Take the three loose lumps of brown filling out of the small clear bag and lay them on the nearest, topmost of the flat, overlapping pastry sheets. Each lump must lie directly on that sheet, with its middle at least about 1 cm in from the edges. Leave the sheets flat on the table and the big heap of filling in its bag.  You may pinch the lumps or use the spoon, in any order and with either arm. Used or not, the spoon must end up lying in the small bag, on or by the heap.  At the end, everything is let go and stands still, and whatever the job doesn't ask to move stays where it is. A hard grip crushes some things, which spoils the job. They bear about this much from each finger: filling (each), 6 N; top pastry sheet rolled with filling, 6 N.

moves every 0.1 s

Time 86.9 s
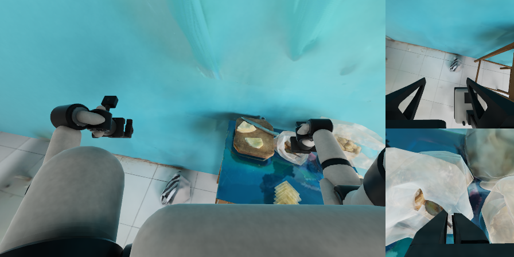C546 R626660364525593528595481477008e589593279 L428617357499582558600500501089e430596256

R500501498
R500501498
R500501498
hold
hold
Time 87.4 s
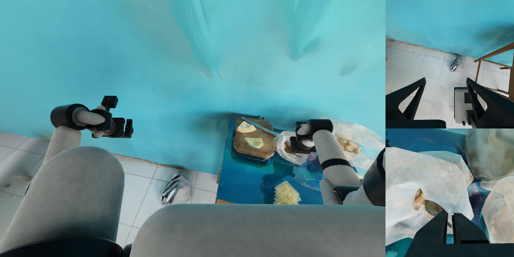C546 R626660364525593528596481477008e589593278 L428617357499582558600500501089e430596256

hold
R499499498
R499497498
R499497498
R499496498
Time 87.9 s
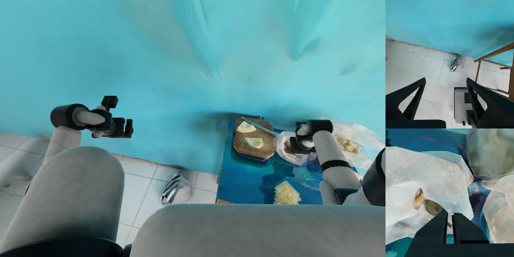C546 R626660363525593528596481477008e589594277 L428617357499582558600500501089e430596256

R499494498
R500492498
R501493500
R502495501
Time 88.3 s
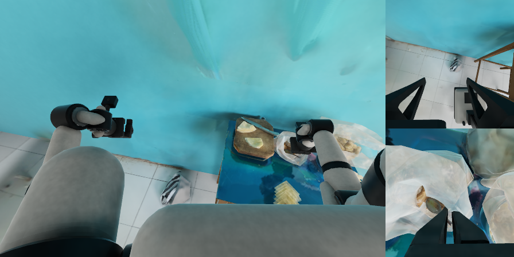C546 R625659362524593528596482477008e589594277 L428617357499582558600500501089e430596256

R502496501
R502496501
R502496501
R502496501
R501496502
R500496502
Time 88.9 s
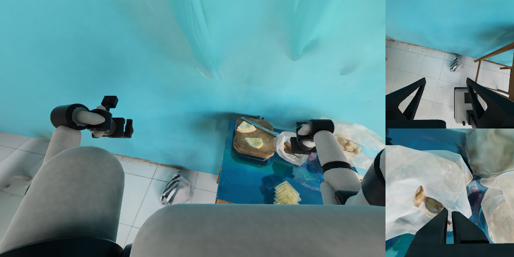C546 R625659362525593528596481477008e589594276 L428617357499582558600500501089e430596256

R500497501
R500498501
hold
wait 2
R500495500
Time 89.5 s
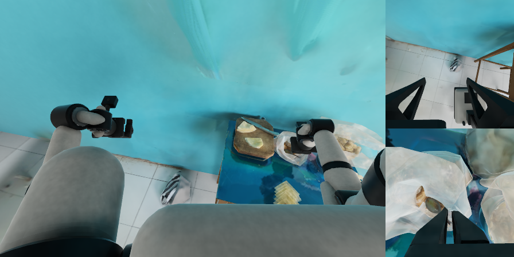C546 R625658362525593528596482477008e589594276 L428617357499582558600500501089e430596256

R499492498
R498490498
R497492495
R497498494
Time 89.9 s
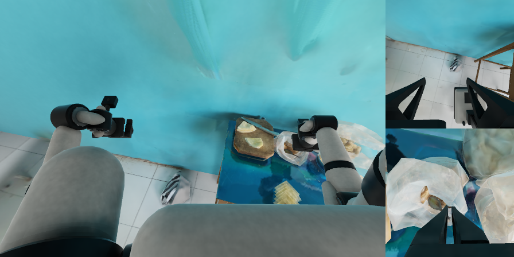C546 R625654362525593529596481477008e589595276 L428617357499582558600500501089e430596256

R499501497
R499502498
R499502498
R499502498
R499502498
R499502498
R499502498
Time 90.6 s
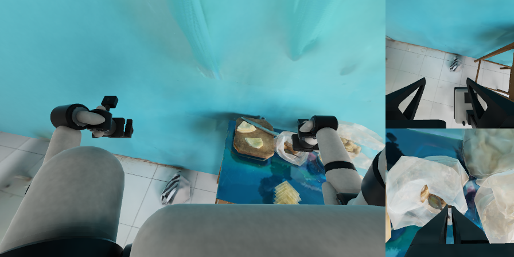C546 R625654362525593528596481477008e589595275 L428617357499582558600500501089e430596256

hold
hold
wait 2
R498493498
R497488497
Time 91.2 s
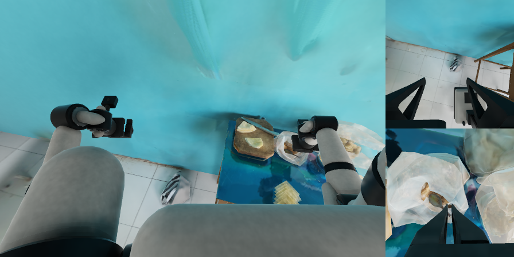C546 R624653361525593528596481477008e589596274 L428617357499582558600500501089e430596256

R495483494
R494481490
R491487483500498501500
R488493478500495502500
